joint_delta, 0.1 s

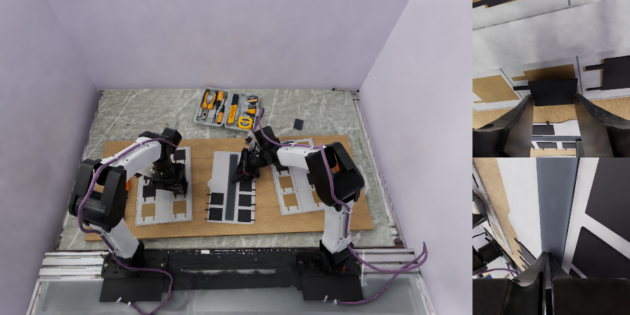R joints 28 114 63 -10 -40 41, 292 -7 32, 3 74 -67, -2 -67 -74, 0. L joints -18 98 63 -58 1 -102, 259 181 42, -6 0 -100, 99 -11 -6, 44. Camera -164 10 964, 50 -2 -86, -1 -100 2

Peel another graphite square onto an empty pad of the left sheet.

R499505501490517494500 L510467481510497441489
